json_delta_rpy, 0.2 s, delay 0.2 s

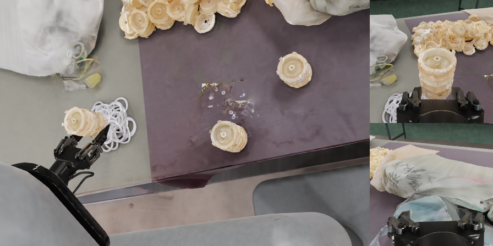R 293 -454 224, 75 29 -59, 35 -94 -2, 88. L 348 384 119, 77 -30 -57, -36 -93 0, 56. Camera 79 -221 848, 26 44 -86, -12 -87 -48

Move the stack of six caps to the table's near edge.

{"left": {"position": {"x": -3.7, "y": 9.9, "z": -4.2}, "rotation": {"roll": 0.1, "pitch": -0.1, "yaw": 0.5}, "grip": 0.60}}
